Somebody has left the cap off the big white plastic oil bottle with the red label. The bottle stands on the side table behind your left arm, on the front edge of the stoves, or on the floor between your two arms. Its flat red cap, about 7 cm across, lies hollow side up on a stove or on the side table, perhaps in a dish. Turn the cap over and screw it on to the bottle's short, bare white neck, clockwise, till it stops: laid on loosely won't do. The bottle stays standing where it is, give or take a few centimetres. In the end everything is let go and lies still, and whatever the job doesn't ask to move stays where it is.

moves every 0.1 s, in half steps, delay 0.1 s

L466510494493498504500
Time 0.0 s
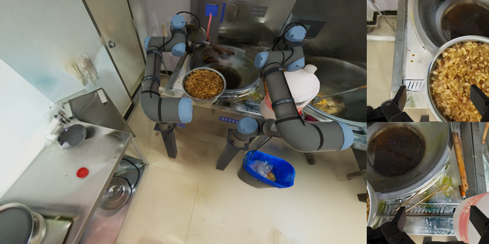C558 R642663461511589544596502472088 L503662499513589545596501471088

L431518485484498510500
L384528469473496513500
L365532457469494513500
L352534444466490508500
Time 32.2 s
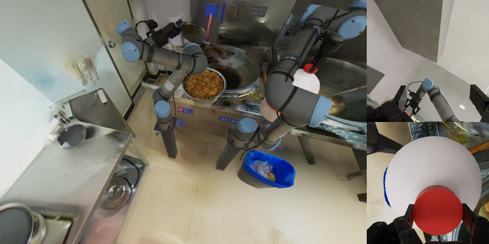C558 R687645429500600500553500585067 L504586452589455511481443420087

R499500502500516500490
R499500502500508500490
hold
hold
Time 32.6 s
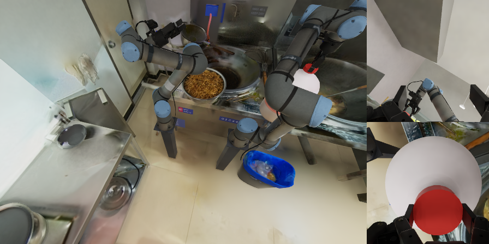C558 R687645429500600500560500580067 L504586452589455511481443420087

R500500500500500500521
R500500500500502500521
R500500500500502500521
R500500500500502500515
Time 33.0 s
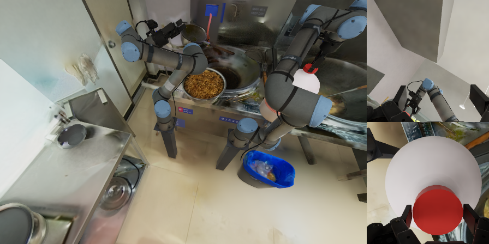C558 R687645429500600500560500580085 L504586452589455511481443420087

R500488500
R500476500
R500448500
R500428500
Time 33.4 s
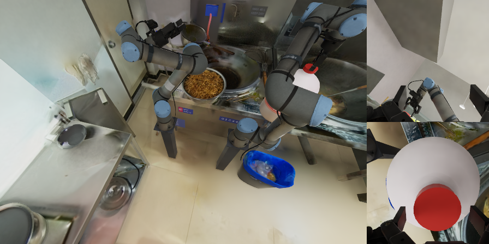C558 R687641429500600500561500580088 L504586452589455511481443420087

R500418500
R500422500
R500446500
R499466502
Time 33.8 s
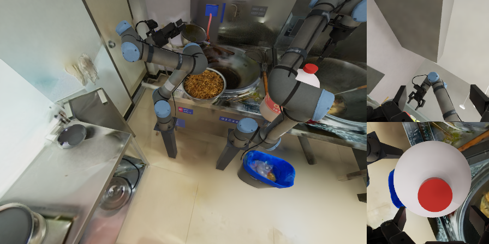C558 R687627429500600500561500580088 L504586452589455511481443420087

R500488500
R500496500
R500500500
hold
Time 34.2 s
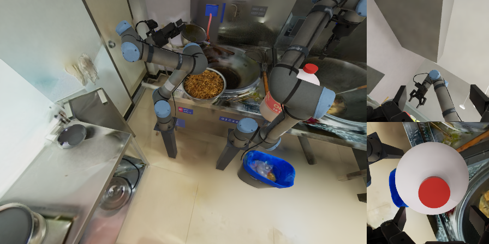C558 R687625429500600500560500580088 L504586452589455511481443420087

hold
hold
hold
hold
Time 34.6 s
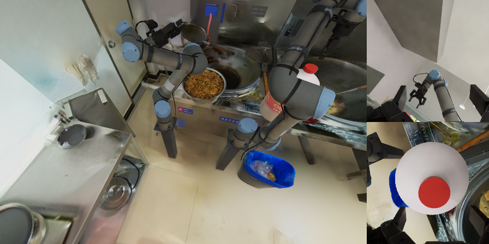C558 R687625429500600500561500580088 L504586452589455511481443420087

hold
hold
hold
hold
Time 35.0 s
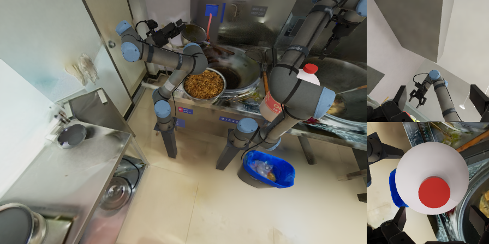C558 R687625429500600500561500580088 L504586452589455511481443420087

hold
hold
hold
hold
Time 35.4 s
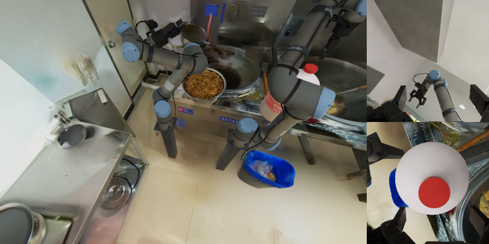C558 R687625429500600500561500580088 L504586452589455511481443420087

done
